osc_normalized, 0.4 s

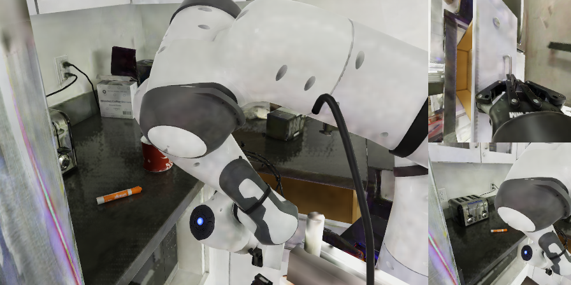R 360 -163 -126, -1 -78 -63, -29 61 -74, 9. Camera -71 489 539, 65 -63 -42, -70 -71 0

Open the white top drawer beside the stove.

[0.000, 0.001, 0.000, 0.002, 0.001, -0.001, 1.00]
